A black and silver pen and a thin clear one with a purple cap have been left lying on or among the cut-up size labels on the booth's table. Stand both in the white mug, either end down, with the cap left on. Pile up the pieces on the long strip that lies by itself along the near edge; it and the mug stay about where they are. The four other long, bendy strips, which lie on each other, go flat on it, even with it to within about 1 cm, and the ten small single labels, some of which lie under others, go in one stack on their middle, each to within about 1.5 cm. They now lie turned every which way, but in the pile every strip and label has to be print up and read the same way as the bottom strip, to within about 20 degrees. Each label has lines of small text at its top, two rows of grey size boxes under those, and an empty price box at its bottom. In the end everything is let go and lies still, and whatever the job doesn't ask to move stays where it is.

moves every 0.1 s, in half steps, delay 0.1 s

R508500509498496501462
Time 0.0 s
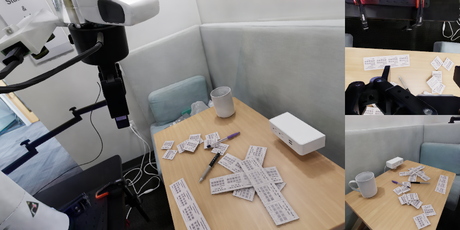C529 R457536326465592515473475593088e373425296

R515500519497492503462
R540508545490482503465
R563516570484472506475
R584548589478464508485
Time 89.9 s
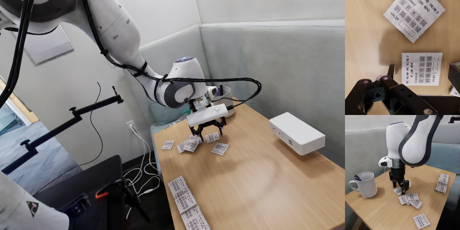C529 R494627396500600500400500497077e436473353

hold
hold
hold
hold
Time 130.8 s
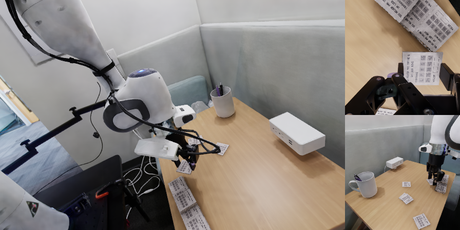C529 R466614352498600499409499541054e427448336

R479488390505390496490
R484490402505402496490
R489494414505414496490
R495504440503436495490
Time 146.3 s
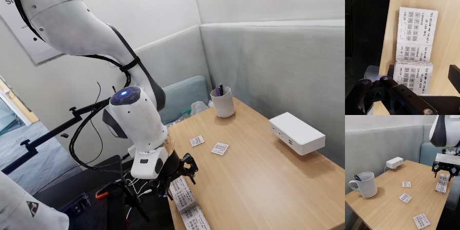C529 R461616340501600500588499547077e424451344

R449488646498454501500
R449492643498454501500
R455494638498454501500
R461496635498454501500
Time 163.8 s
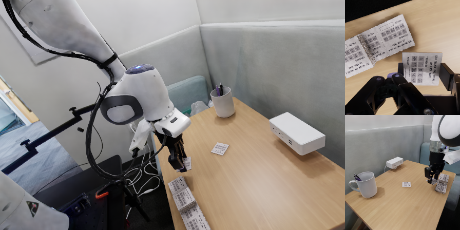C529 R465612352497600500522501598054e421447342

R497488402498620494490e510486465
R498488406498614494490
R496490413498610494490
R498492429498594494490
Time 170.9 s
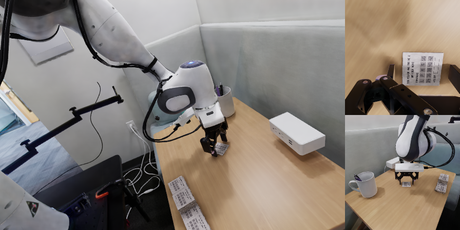C529 R498627377500600500564501577077e429472359

R501496502
R500496500
hold
R497496500
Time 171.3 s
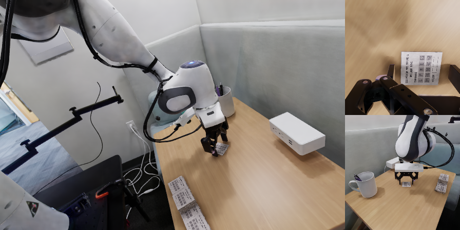C529 R499627377500600500564500577077e429473359

R497496500
R496498498
R496498498
R496498498
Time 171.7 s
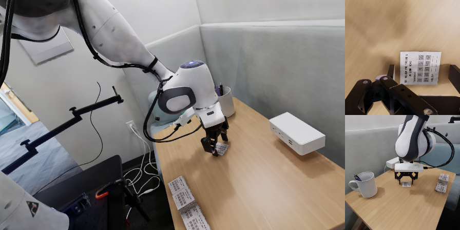C529 R498627377500600500564500576077e429473359

R496498498
R496498498
R496496498
R497496500
R497496500
R498496501
R498496501
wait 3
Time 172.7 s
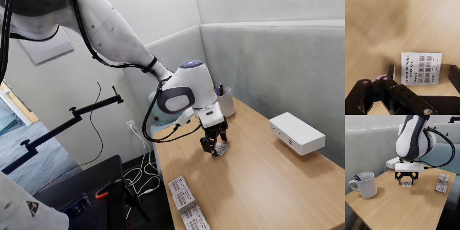C529 R498627378500600500564500577077e429472359

hold
hold
R502500499500500500461
R502498499500500500461
R502498499500500500464
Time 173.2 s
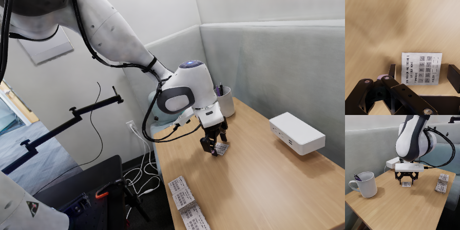C529 R498627378500600500564500577069e429472359

R502498499500500500475
R502498499500500500484
R502500499500500500485
R500500497500500500485
R500490497
R500478497500498500490
R494450489500484500490
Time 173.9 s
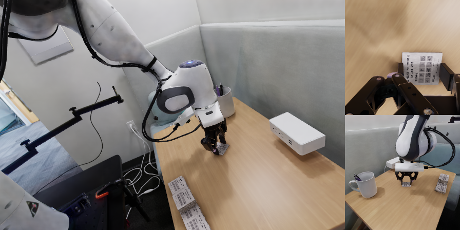C529 R498626377500600500564499577054e429470358

R485424481498472501490
R471410464498446501490
R457404450498428501490
R442424436498408504490
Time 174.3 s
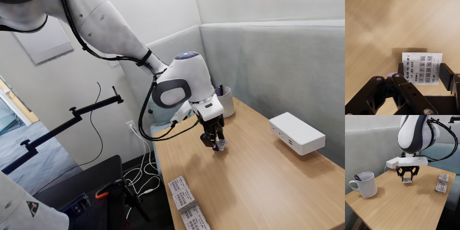C529 R497616374501600500547499588054e427463354

R436444426500396503490
R435468421498390501490
R436482423500386500490
R437488427502384499490
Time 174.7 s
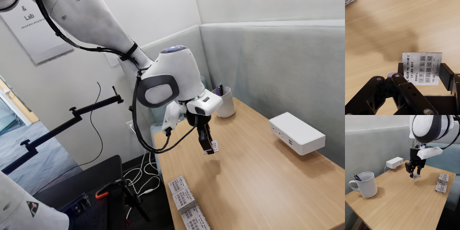C529 R488611363500600499495501600054e426453345

R441490432503384500490
R443490433503384500490
R447488432503384500490
R448488434503384497490
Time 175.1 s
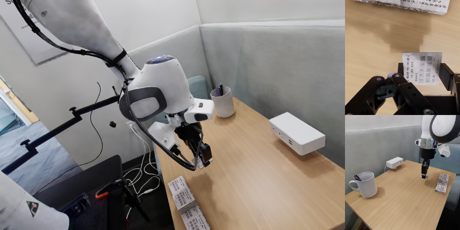C529 R479611351499600499440500580054e428448335

R448488434503384497490
R448488434503384497490
R448488437504384499490
R452488438504388499490
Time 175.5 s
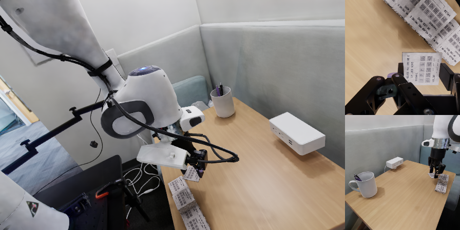C529 R471611340499600499406499533054e429445326

R455488442504392499490
R464490450503406497490
R469494459503418497490
R481504474503440497490
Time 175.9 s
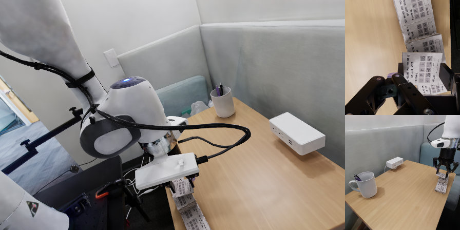C529 R463611331498600500401498483054e430443319

R492516481503458497490
R502524490502476496490
R509530495502486496490
R512530498500492497490
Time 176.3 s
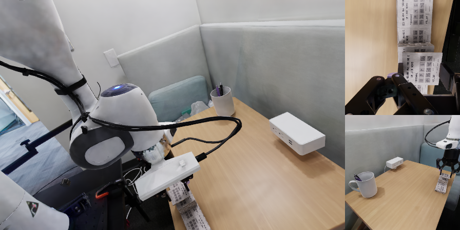C529 R460612329499600500406499467054e431444317

R513526500
R515520503
R521514503
R521512503
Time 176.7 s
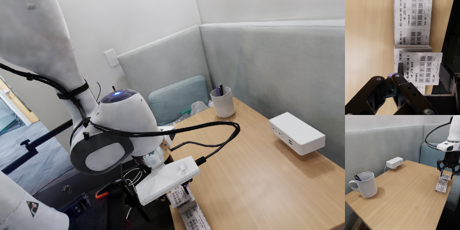C529 R459614329498600500406499466054e432446318

R523512502
R521512503
R518510503
R511508504
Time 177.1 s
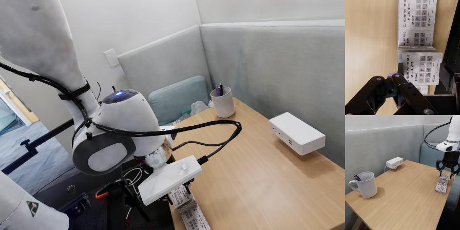C529 R461615329499600500407500464054e433446319

R505506503
hold
hold
hold
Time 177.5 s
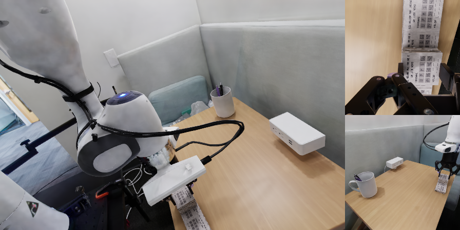C529 R462616329500600500407500464054e434448319

R498496501
R497496500
R499496498
R499496498
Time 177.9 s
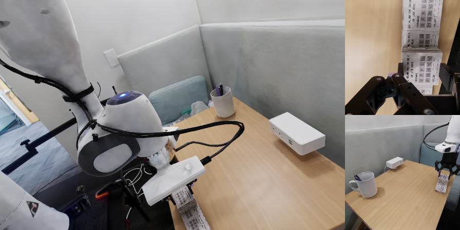C529 R462616329500600500406500465054e434448319

R499496498
R499496498
R499496498
R499496498
R499496498
R499496498
R497496500
R497496500
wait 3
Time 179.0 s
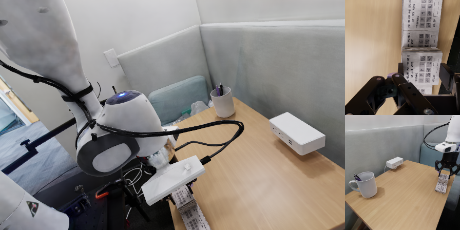C529 R462615329500600500406500465054e434447319

hold
hold
hold
R500498500501500502524
R500496500501500502524
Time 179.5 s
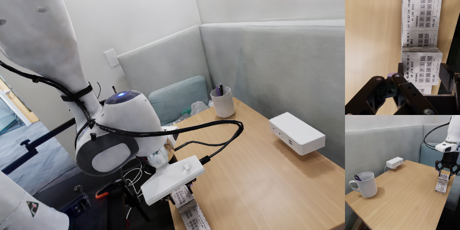C529 R462615329500600500406500465054e433447319

R500468500501500502524
R498444501501500502515
R497416503501500502505
R496398501
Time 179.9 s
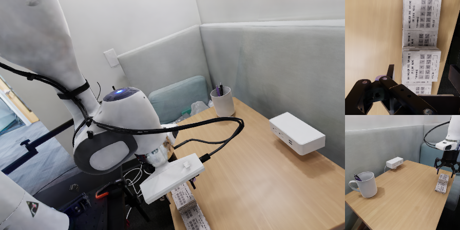C529 R463611329500600501406500465078e429443316

R494408499
R493424495
R489452493
R491476495
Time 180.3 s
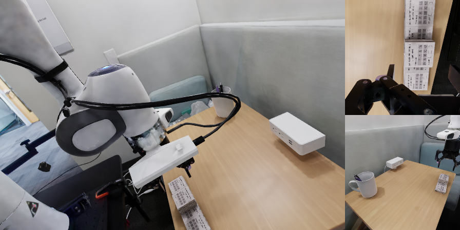C529 R463599329501600502406501466077e419435311

R490492498
R493498501
R496500501
hold
